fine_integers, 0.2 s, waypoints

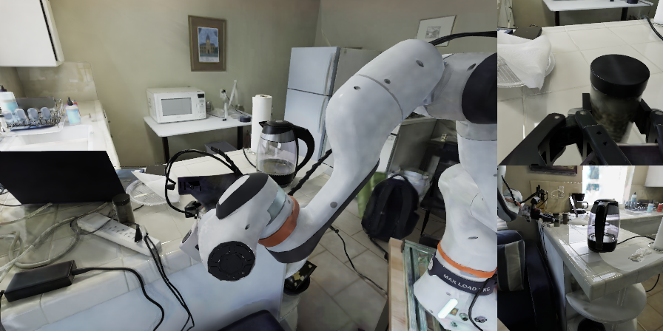R 633 235 672, 66 -70 -28, -72 -69 0, 43. Camera 263 686 1044, 44 -80 -42, -87 -50 3
63331,23526,67226,20181,-8621,15078,4330

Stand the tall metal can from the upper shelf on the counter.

64671,24574,64758,20532,-8449,15098,299
